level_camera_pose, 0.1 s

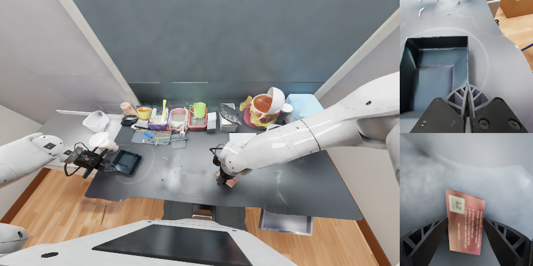R 105 615 119, -1 100 -2, 63 2 77, 54. L -488 587 155, 48 87 -13, -29 1 -96, 2. Camera 630, -4 84 53, 100 5 0
R526654280499600498563502577054 L378647289548587487471501404002

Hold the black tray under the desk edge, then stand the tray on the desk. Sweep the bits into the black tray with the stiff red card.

R527651278499600499557501582051 L380643285547587486472500404000
